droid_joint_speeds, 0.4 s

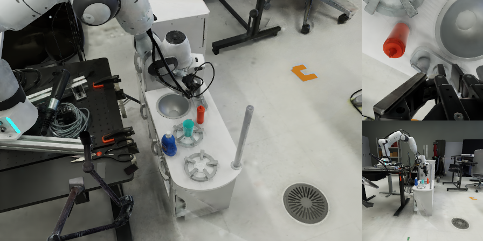R joints 5 63 8 -100 -3 175 -27, 636 160 135, 19 15 -97, -61 79 0, 15. Camera 358 -840 1202, 15 62 -77, 97 -23 1

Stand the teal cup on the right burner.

[-0.14, -0.04, -0.05, -0.10, 0.00, -0.03, -0.03, 0.39]
